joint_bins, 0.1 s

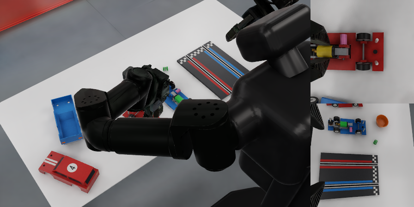R joints -19 -74 9 -124 -150 55 -70, 383 -257 255, 37 21 -91, 8 -98 -19, 96. L joints -74 37 -101 -99 153 6 70, 397 97 31, 4 1 -100, 26 -97 0, 24. Camera -280 566 1170, 51 -36 -78, -59 -81 -1

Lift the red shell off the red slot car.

120 132 136 130 129 133 125 148 128 128 128 128 128 128 128 107
